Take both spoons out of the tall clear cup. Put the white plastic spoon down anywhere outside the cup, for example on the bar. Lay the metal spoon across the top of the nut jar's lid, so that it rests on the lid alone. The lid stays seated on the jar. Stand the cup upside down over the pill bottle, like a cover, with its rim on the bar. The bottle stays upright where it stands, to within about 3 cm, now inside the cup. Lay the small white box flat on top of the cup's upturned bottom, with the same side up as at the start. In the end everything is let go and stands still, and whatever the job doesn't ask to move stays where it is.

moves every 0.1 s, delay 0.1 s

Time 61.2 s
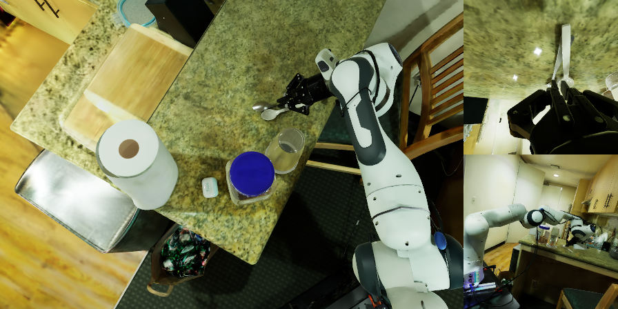C575 R539744356429570495504498400014e593687240

R493508505502502501500
R493507506502502501500
R492507506503502501500
R492507506503502501500
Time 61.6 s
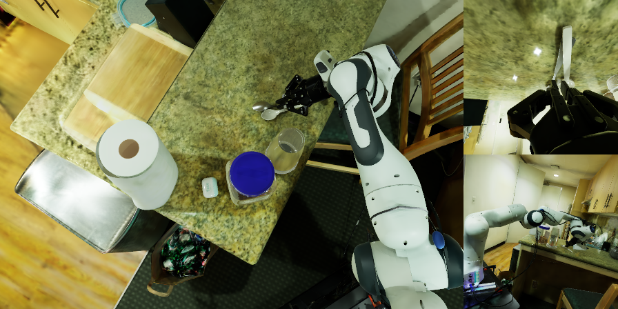C575 R538746356429570495504497400014e592688240

R492507506503502501500
R493509505502502501500
R494510505502502501500
R495510505502502501500
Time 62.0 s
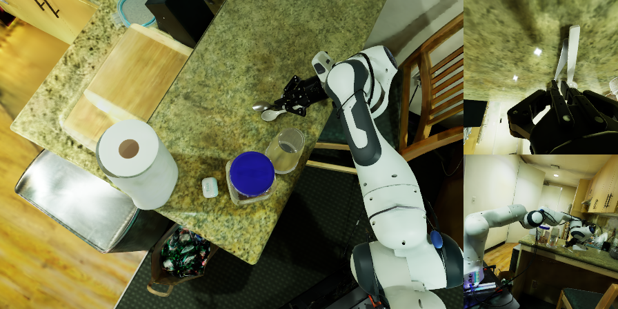C575 R537748356429570496504497400014e592689240

R495509505503502501500
R495511505503502501500
R495513505503502501500
R500500500500500500500
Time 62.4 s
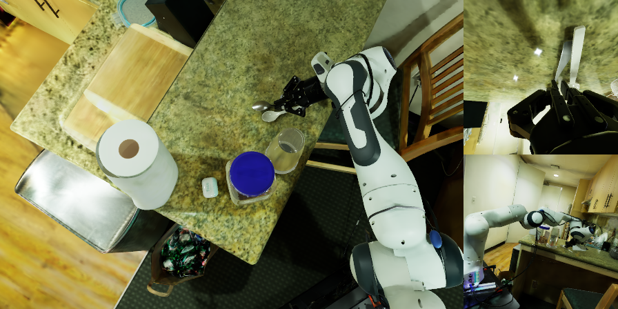C575 R537748357429570496503498400014e592689240

hold
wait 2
R500500500500500500486
R500501500500500500485
R500501500500500500489
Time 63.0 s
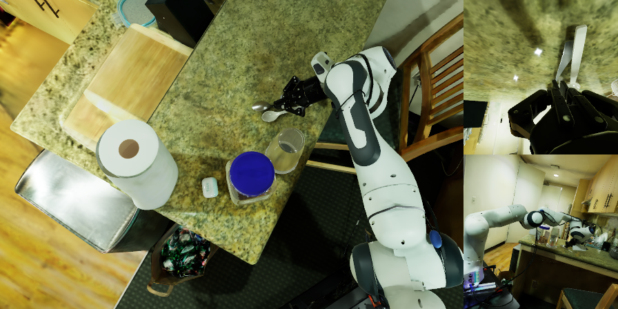C575 R537748357429570496503498400006e592689240

hold
hold
hold
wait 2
R499498500
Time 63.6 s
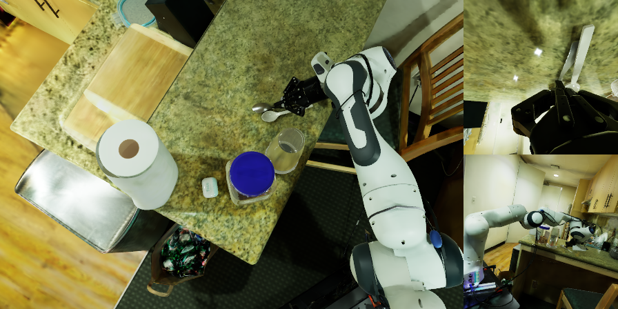C575 R537748357429570496503498400000e592689240

R499496500501501501500
R500496501502502501522e495484495
R500496501503502502522
R500495501503502501519
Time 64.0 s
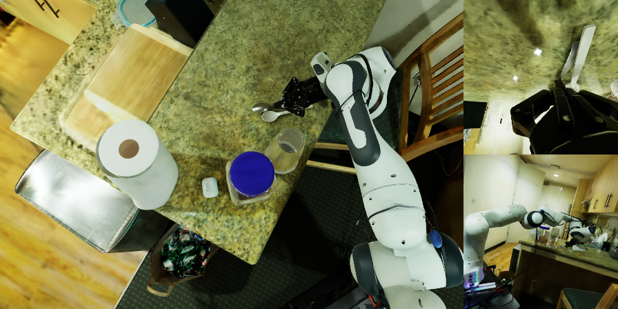C575 R537748356429570496503497400007e592689240

R500495500503502501509
R495496499503501501500
R491497499503501501500
R489499497
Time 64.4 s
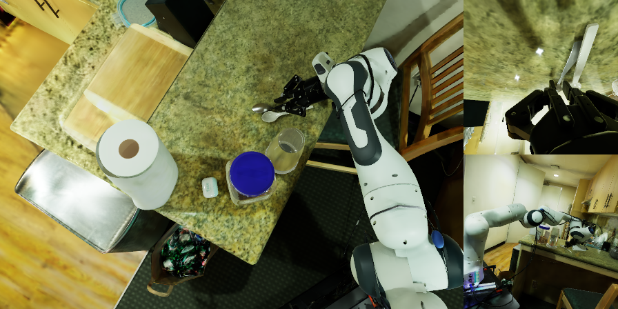C575 R536747357429570497502498400021e591687239

R490503497
R494505497
R498506498
R500507499
